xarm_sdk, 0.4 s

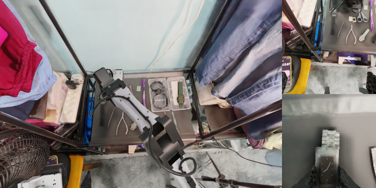R 518 79 22, 49 -4 -87, -10 -99 -1, 25. L 149 185 300, 69 0 -73, 0 -100 0, 94. Camera 152 8 754, 41 -5 -91, -11 -99 0
right.set_servo_cartesian([517.5, 78.8, 22.3, -179.2, -29.3, -6.4])
right.set_gripper_position(226)
left.set_servo_cartesian([148.8, 185.3, 299.9, -179.9, -43.5, 0.2])
left.set_gripper_position(850)

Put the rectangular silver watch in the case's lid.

right.set_servo_cartesian([520.7, 80.0, 61.0, -177.1, -32.1, -7.9])
right.set_gripper_position(124)
left.set_servo_cartesian([149.0, 185.4, 300.1, -179.7, -43.5, 0.1])
